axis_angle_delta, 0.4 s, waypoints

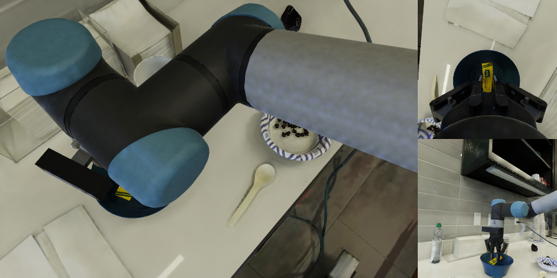R 615 234 76, -1 3 -100, 91 40 0, 25. Camera 391 230 548, 35 -28 -89, -64 -77 -2

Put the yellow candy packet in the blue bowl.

position: -0.1 0.1 -2.2; rotation: 0.47 0.87 0.14 0.3; gripper: 2.4
